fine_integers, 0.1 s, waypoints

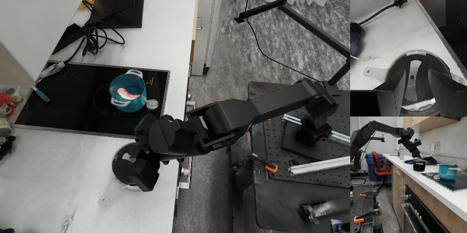R 471 363 122, 75 22 -62, 5 -96 -28, 29. Camera 310 500 623, 20 -47 -86, -92 -39 0
47142,36275,12191,-25996,1051,-11904,2889

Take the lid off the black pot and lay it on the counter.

47398,36629,11669,-25959,1539,-11860,2786
